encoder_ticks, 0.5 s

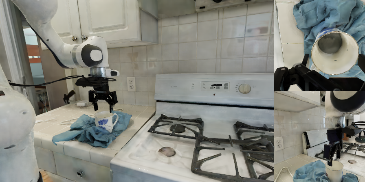R joints 1 -14 21 -149 7 135 0, 392 163 121, 0 1 -100, -30 95 0, 83. Camera -29 -453 377, 72 66 -22, 67 -74 -6
2065,1885,2289,358,2127,3587,2052,83

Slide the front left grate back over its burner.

2008,1870,2205,372,2097,3552,1934,64
